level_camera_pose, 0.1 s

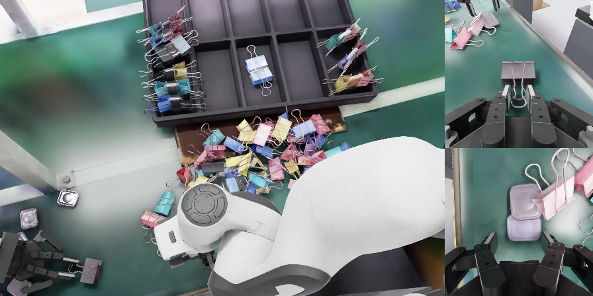R -48 911 129, -7 100 -4, -36 2 93, 59. L -342 907 80, 77 62 -11, -17 4 -98, 22. Camera 936, 0 93 37, 100 0 0
R488728282493600496464502593059 L415727270577562489483504402022

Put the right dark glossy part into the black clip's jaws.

R486729283492600497464500593059 L412734270574567489483502401000
